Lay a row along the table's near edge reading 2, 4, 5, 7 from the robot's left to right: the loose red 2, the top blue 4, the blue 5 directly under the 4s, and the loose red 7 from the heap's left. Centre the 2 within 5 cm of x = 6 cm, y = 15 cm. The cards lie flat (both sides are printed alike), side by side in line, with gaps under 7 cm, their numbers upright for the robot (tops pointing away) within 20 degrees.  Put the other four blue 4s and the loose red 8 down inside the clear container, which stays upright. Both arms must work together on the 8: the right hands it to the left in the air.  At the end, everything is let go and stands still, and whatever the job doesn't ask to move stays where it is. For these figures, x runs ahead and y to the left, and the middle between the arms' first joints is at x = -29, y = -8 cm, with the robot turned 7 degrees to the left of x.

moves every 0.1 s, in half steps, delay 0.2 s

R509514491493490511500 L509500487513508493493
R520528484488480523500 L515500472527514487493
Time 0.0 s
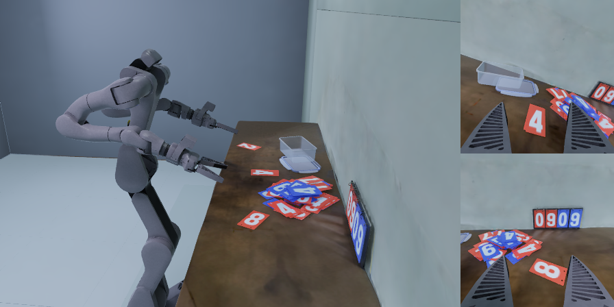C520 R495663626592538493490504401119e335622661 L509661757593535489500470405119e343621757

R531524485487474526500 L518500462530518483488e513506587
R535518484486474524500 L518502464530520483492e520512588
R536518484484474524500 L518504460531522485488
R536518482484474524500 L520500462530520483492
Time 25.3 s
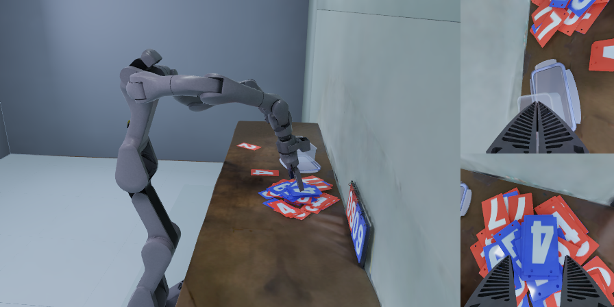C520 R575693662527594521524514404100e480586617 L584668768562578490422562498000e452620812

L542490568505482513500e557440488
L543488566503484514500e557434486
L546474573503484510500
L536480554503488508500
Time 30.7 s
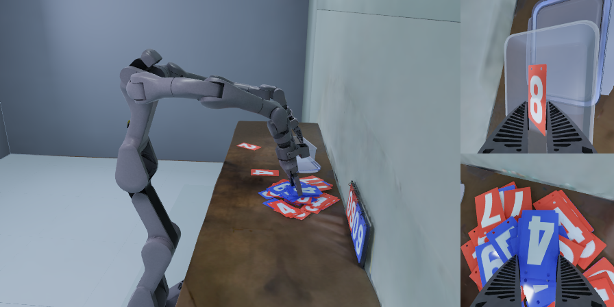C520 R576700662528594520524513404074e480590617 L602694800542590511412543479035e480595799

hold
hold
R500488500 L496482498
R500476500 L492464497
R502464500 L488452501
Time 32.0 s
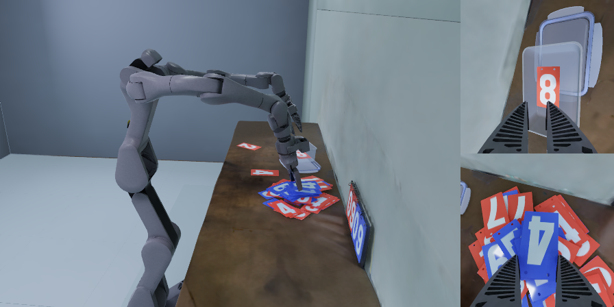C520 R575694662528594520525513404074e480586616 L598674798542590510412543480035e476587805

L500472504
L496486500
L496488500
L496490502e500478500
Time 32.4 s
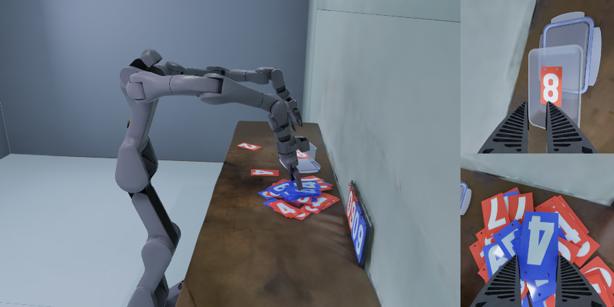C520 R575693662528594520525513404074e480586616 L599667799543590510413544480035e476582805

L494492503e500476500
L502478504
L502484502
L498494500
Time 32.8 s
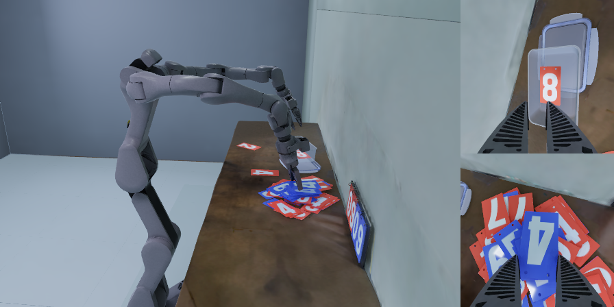C520 R575693662528594520525513404074e480586616 L599665799542590510412544480035e476580805

L494500501
L494504503
L494504503e500490498
L494504503
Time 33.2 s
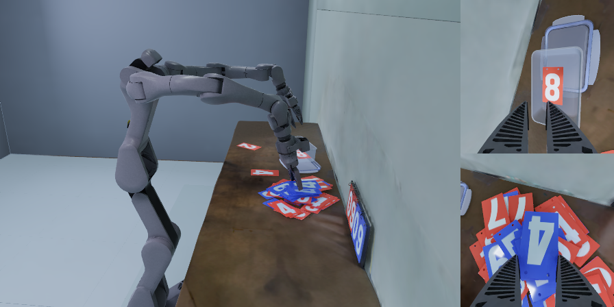C520 R575693662528594520525513404074e480586616 L599663799543590510413544480035e476579805

L500494502
hold
L496506502
L498504502
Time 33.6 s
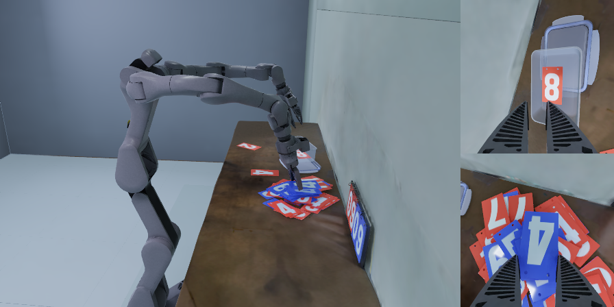C520 R575693662528594520525513404074e480586616 L599662799543590510412544480035e476578805

hold
hold
hold
hold
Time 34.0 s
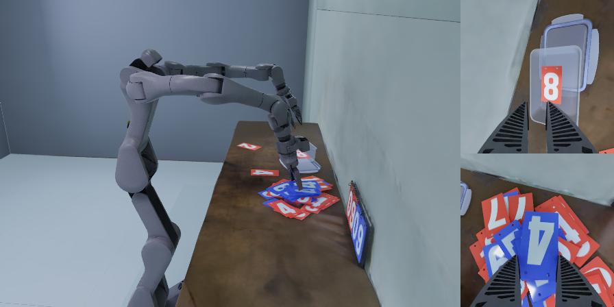C520 R575693662528594520525513404074e480586616 L598663799542590511412543480035e476578805

R487494511500482500500
R474486521500466500500
R464486520498462500500
R464486520496462500500
R466486522498462500500
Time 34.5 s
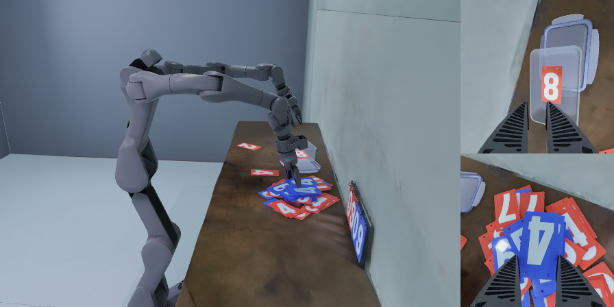C520 R572691666525594525539514409074e479584616 L598663799542590511412543479035e476577805

R467488526498460500500
R466490524498460500500
R469490526498460500500e500492500
R468494524498462498500e500496500
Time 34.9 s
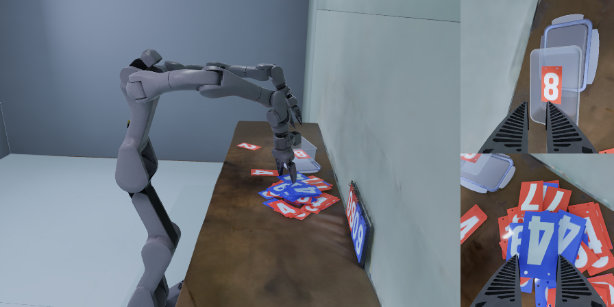C520 R564689671517594529563513423074e479579615 L598663799542590511412543479035e476577805

R465498526500462500500
R466498524500460500500
R470498523498460500500
R468502524498460500500
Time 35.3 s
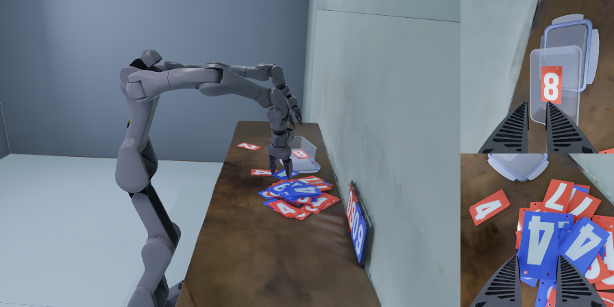C520 R557687677508594532582512444074e479577615 L598663799542590511412543479035e476577805

R470502521498460498500
R468504522498460498500
R468506522498460500500
R468510520498460500500e505516508
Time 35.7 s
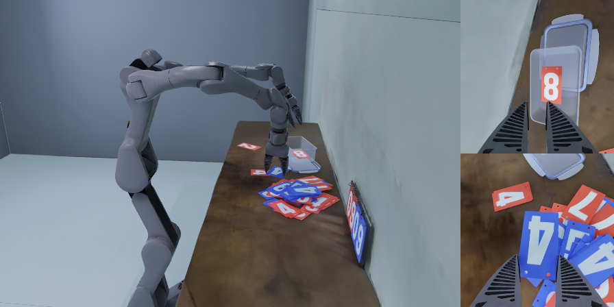C520 R551687682500595532594511469074e480576617 L598663799542590511412543479035e476577805

R470512519498460500500e503520508
R464518520500462502500
R466518522500460500500
R466522518500460500500
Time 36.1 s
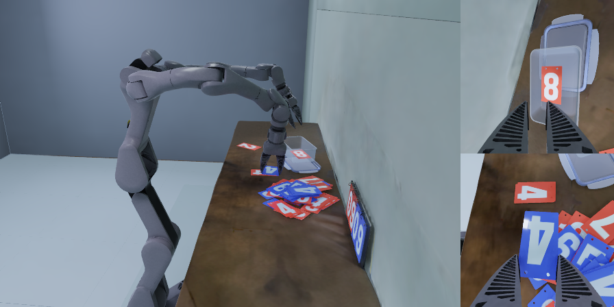C520 R545687686493595530599510493074e481577619 L598663799542590511412543480035e476577805

R465522516498460500500
R464524516498460500500
R464522518498460500500
R464524518498460500500
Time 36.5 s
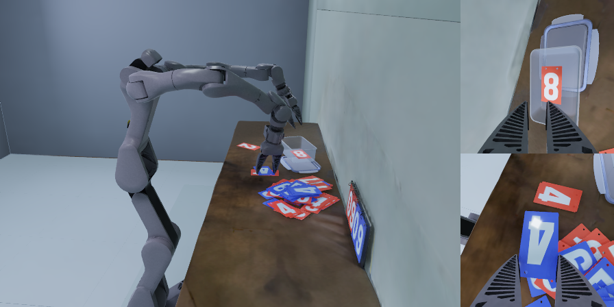C520 R538689691485595527597508524074e482580623 L598663799542590511412543480035e476577805

R464524518498460500500
R462524516498460500500
R462524516498458500500
R462524518498458502500
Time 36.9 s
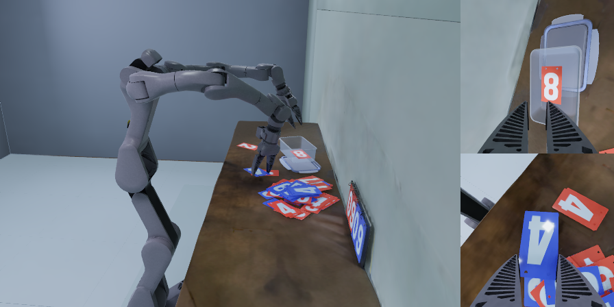C520 R531692695479596521586507550074e483583628 L598663799542590511412543480035e476577805

R460524520500460502500
R460522524500460500500
R460522522500460500500
R458522525500458500500
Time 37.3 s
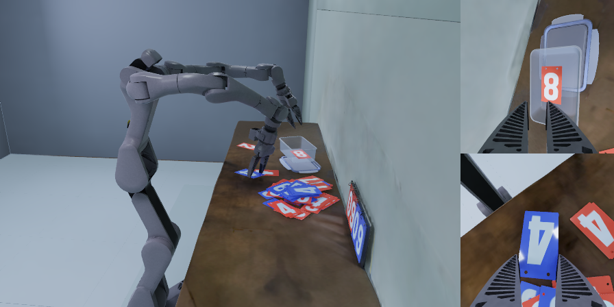C520 R525696698475596514569507572074e483588634 L598663799542590511412543480035e476577805

R458522525500458500500
R458520525500460500500
R458522525500460500500
R460520522500462500500
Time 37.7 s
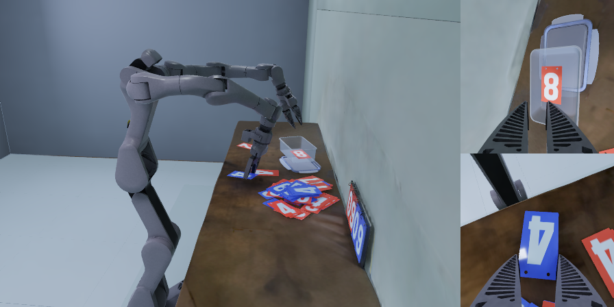C520 R517699702473596507545506589074e483592641 L598663799542590511412543480035e476577805

R466518520498468502500
R471516515498474502500e494512537
R479514510500484500500e498500520
R487504509500486498500
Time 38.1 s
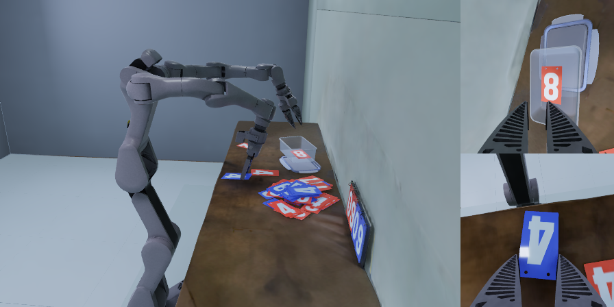C520 R511702706472596501523506597074e482596648 L598663799542590511412543480035e476577805

R490504503500486500500
R488508505500486500500
R486510503498488500500
R486508503498490500500
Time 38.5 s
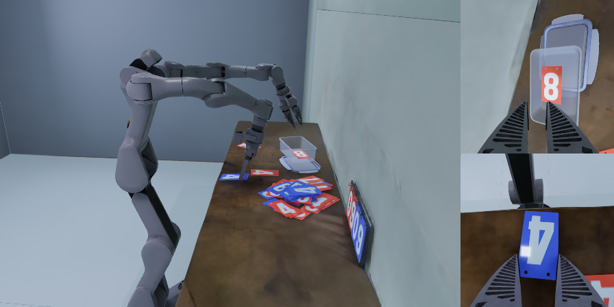C520 R509702707473596499515506599074e482596651 L598663799542590511412543480035e476577805

R486510503500490500500
R486510503500488500500
R490508501498490502500
R494506499
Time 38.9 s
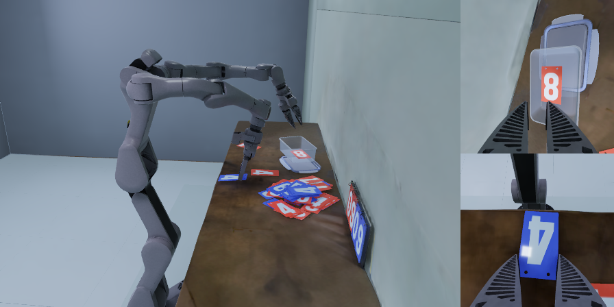C520 R507704709473596497507505600074e481597653 L598663799542590511412543480035e476577805

R490506501e502494500
R492504499e504486496
hold
hold
